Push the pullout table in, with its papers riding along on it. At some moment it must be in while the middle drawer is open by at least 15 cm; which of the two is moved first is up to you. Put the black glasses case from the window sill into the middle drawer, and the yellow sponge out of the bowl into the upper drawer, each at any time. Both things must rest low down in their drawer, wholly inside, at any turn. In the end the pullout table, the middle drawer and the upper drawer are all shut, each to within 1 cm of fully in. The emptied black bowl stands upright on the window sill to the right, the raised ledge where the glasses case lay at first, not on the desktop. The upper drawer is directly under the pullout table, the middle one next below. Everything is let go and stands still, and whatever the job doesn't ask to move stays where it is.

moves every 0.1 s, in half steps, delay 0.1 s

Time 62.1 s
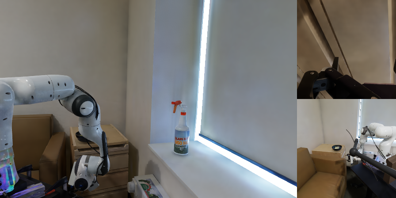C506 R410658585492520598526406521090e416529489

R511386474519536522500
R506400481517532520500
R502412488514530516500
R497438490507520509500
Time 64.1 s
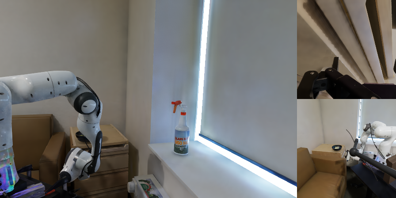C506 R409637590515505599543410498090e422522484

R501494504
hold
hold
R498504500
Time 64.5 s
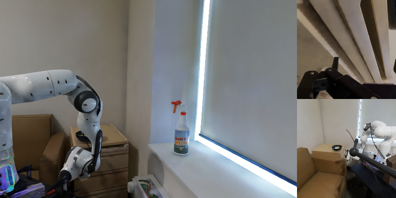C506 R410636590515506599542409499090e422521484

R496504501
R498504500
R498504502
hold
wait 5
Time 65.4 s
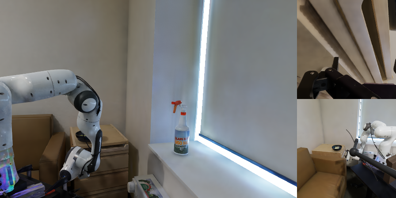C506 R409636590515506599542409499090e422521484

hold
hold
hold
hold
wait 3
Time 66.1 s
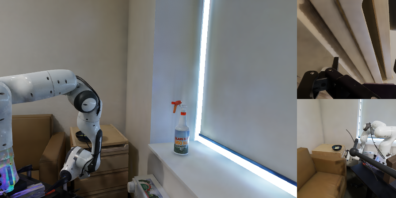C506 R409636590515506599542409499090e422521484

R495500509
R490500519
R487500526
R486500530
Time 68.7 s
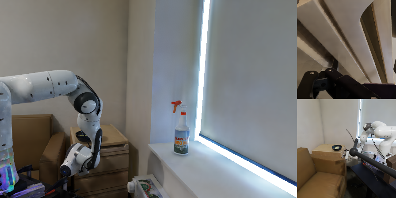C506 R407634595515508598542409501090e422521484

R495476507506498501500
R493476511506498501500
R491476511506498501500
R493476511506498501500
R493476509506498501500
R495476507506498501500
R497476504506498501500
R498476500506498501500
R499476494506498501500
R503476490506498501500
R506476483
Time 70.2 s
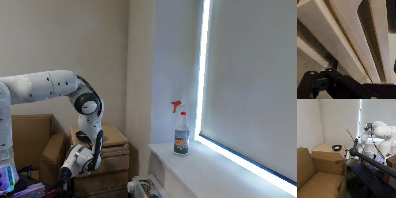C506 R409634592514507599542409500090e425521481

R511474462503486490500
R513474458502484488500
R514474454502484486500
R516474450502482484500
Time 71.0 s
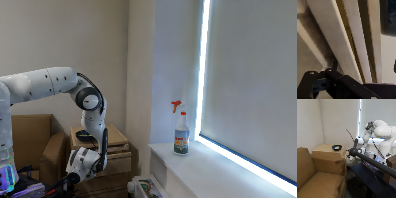C506 R411633582500504600529404504090e427517478

R521474443501482480500
R521474443503480479500
R522474441503482479500
R522474441503482479500
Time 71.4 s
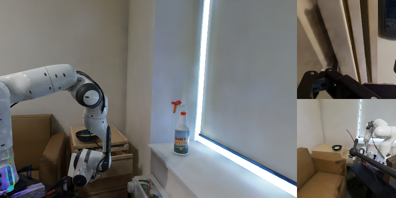C506 R413633575490504599520402506090e428514477

R522474441503482479500
R524474440505482479500
R524474440505482479500
R526474440505484479500
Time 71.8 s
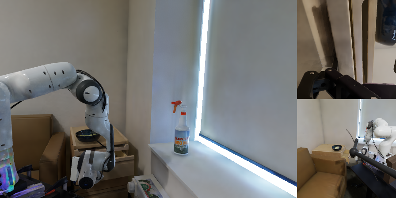C506 R414632568481504598511401506090e429512475

R526474440505484479500
R530474440506484483500
R532476439506486487500
R536476439505490491500
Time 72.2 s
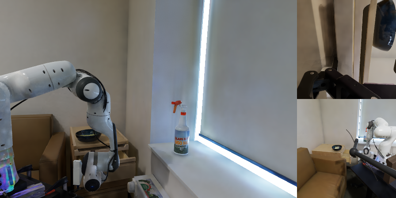C506 R415632560472505596503400506090e430511474

R537476441505496495500
R532476455503498496500
R531476462
R530476466
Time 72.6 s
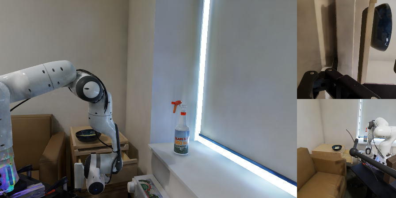C506 R418632554469505595501400505090e431510472

R526484470
R525490475
R525496477
R523496479
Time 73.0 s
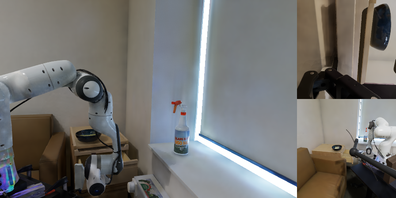C506 R419632552469505595501400505090e432510471

R523502479
R524508481
R524512481
R524516481
R524516481
R524516481
R522516483
R522516483
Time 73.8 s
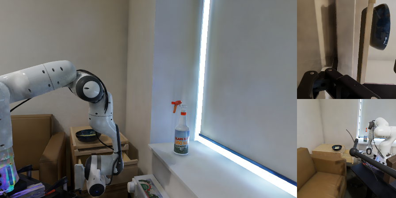C506 R419632551469504595501400504090e432510471

R522516485
R519516489
R518516496
R514516502
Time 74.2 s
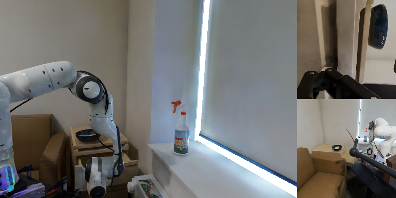C506 R420632549468502595501400503090e432511471

R515516504
R515516504
R513516504
R508516503
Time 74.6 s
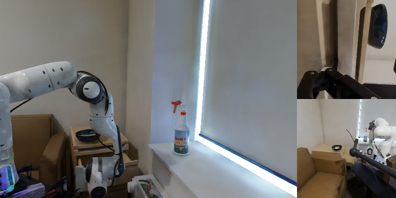C506 R421632549468502595500400502090e432511471

R500516502
R494516501
R494516501
R492516499
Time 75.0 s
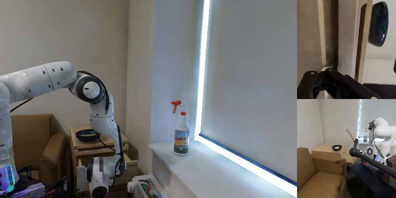C506 R423632549469502595499400502090e432512471

R492512501
R492508503
R495504505
R497500504
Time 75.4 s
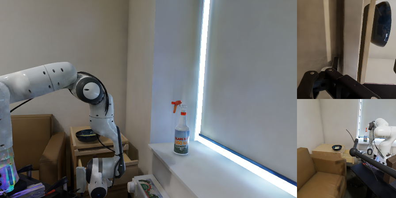C506 R422634549470504595499400504090e432512471

hold
hold
hold
hold
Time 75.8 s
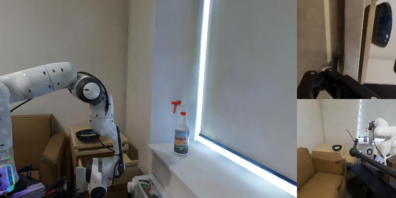C506 R422634549470504595499400504090e432512471

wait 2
R501502494
R505506489
R508510483496500499500
R509516477494500499500
R512518470483500496500
R513522464475500493500
R515522458462500489500
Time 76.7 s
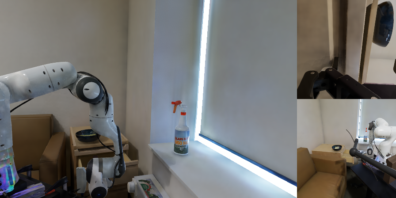C506 R423636548470507595498400506089e432511471

R512512456456500488500
R507486461452498488500
R505466463450498488500
R504440467448500489500
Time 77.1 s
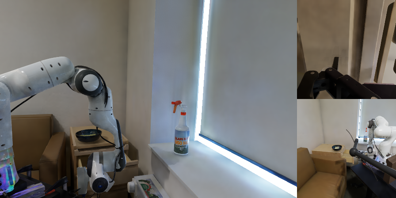C506 R426641543471528592490404527089e429503473

R500424470446500489500
R497402474446502487500
R493386477446502487500
R472376504449496493500
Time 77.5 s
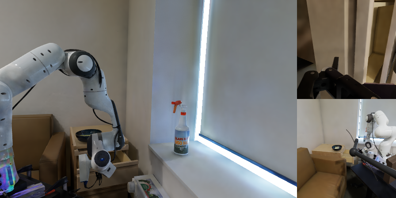C506 R428635541474554580482416551089e418484477

R451372527452492500500
R433372545452486506500
R426376554453482508500
R427382560453484508500
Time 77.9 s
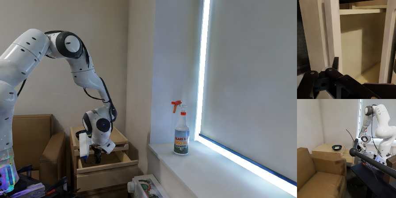C506 R423618547471572563477431569089e402466477

R431388561452488506500
R441408558458498503500
R451426557464506501500
R458446552471512498500
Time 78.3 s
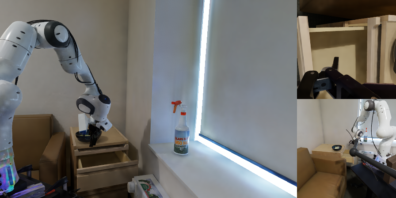C506 R411601559465583543473447580089e388457476

R462460549475518495500
R464470551479522493500
R463474553483526490500
R459480558484532488500
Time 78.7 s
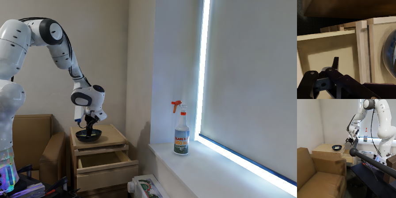C506 R404595569471589536478457588089e380454477

R459484560488536487500
R458488562490540485500
R462494562492540485500
R478502545492530487500
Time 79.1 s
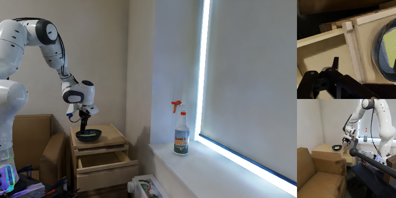C506 R396591579483592536492462592089e371455479

R485508540492528489500
R495512535493526491500
R498512534495524491500
R498512533495520491500
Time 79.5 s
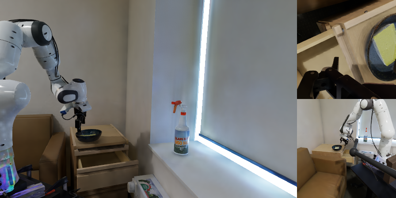C506 R390590585493593536502464593089e364456481

R499512526495516493500
R503512522495514493500
R505510520495512495500
R504510518495512495500
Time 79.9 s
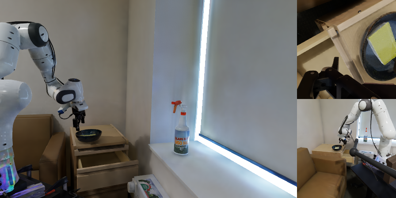C506 R388590589499593535509465593089e359458483

R504510518495512495500
R502510518495510495500
R504512514495508495500
R505512509495506495500
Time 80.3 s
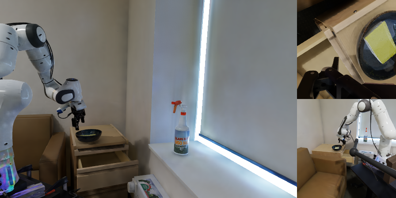C506 R387590591502594535512465593089e355459484

R511512505496504497500
R512512502
R514510500
R514510500
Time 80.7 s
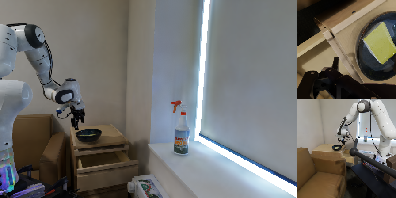C506 R386590592504594535513465593089e354460485

R510508501
R504508499
R500504500
R496502499
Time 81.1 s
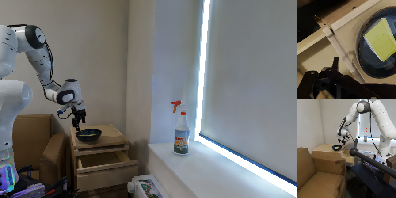C506 R388591592506594534514465593089e354461486

hold
hold
hold
hold
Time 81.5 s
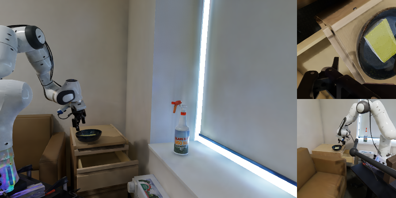C506 R388591592505594533514466593089e354461486

hold
R504524499500500500460
R506550501500502500460
R509574507500502500463
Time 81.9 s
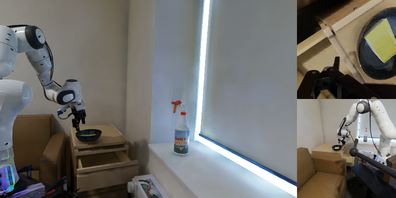C506 R388592592505594533514467593082e354462487

R511590519502502500474
R514590530504500499483
R515586536506500499493
R513572537506498499500
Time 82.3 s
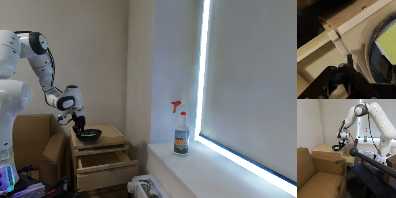C506 R388603592505595531515469594050e354468492

R511558535508498499500
R508536529508498499500
R507520521506500499500
R506508515506500499460
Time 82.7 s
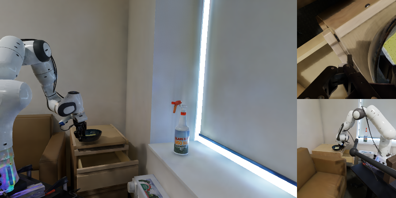C506 R389612595505595531515469594050e355475497

R506502511506500499460
R505500509506500501460
R505502507506500499464
R505504505504498499473
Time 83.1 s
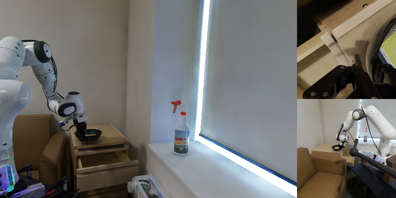C506 R389612596505595532515467593021e355476497

R502506500502498500483
R501508494500500500493
R501506496500500500494
R501506496500500500494
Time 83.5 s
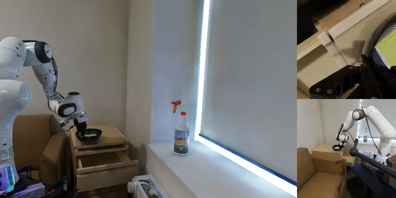C506 R390612597505594534515466593006e356476497

R501506496500500500494
R501506496
R501504494
R501504494
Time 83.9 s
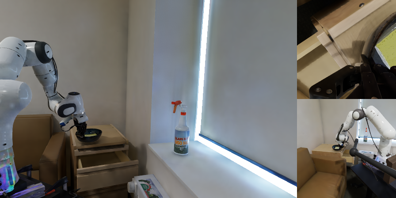C506 R390612597505594534515465593006e356475497

R501504494
R503476492
R505448489
R518414467
R529380446
R531362431
R526358424
R510388436
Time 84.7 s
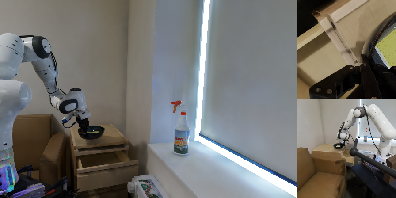C506 R396603593507594534515466593006e356470493

R495420450
R485446466
R485460478
R486464486
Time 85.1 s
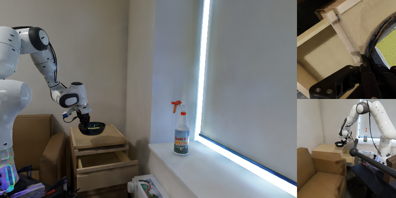C506 R398596588506594534516466593006e357462487

R489462491
R491462493
R494466497
R497478496
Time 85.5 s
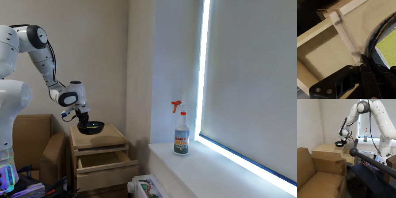C506 R397593586506594533513466593006e356460486

R500490498
hold
R502508502
R501508504
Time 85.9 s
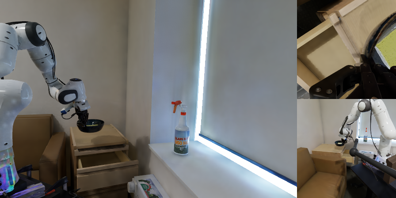C506 R396590586505594534515466593006e357458483

R501508506
R501506508
R503506508
R503506508
R503506508
R503504508
R503502510
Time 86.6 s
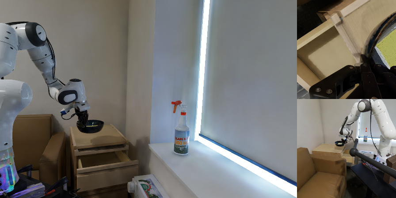C506 R396591585505594533515466593006e357458483

R503500510
R503498508
R503498504
hold
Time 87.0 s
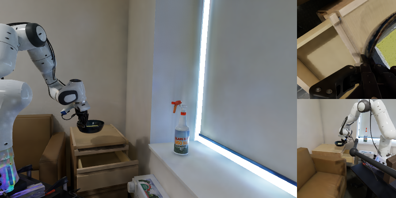C506 R396591586505594534514466593006e356459484

hold
hold
R528498486500504500494
R555496473500508500494
R575496460500510500494
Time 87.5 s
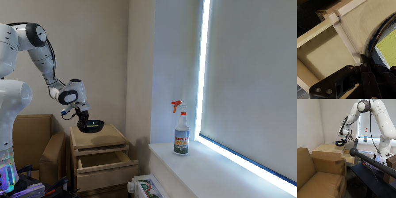C506 R397591586506594534515466593006e357459484

R586496450498512500494
R587494444498510502494
R579492443500508502494
R573490442501506504494
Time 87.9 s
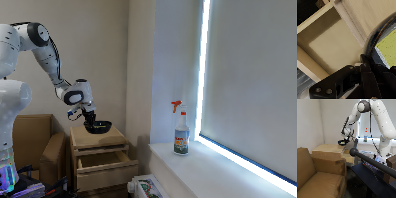C506 R411591581509594532522466592006e360459484

R569486443501506504494
R569484441501506504494
R567480441501506506494
R564480437501506506494
